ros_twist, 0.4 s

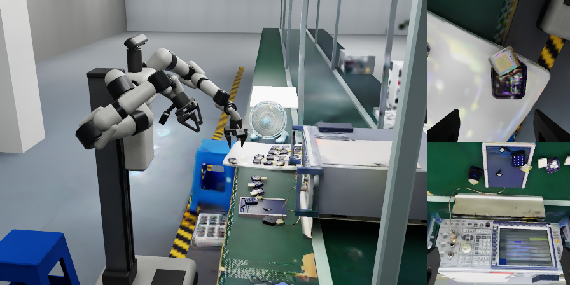R 274 -244 338, 56 0 -83, -2 100 -1, 89. L 390 206 97, 3 0 -100, -96 -28 -3, 54. Camera 480 -1756 828, -9 93 -34, 100 10 0

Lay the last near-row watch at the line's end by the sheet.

right_twist: {linear: {x: 0.000, y: 0.000, z: 0.000}, angular: {x: 0.00, y: 0.00, z: 0.00}}
right_gripper: {position: 0.089}
left_twist: {linear: {x: -0.010, y: 0.002, z: -0.058}, angular: {x: -0.02, y: 0.01, z: 0.01}}
left_gripper: {position: 0.055}
